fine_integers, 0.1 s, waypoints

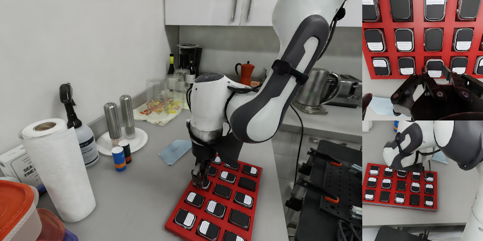R 457 283 38, -2 0 -100, -23 97 1, 41. Camera 248 645 483, 56 -67 -48, -76 -65 2
45719,28291,3803,3544,-30977,-70,4122

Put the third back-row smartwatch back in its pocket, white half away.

45523,27839,3840,3687,-31181,21,129
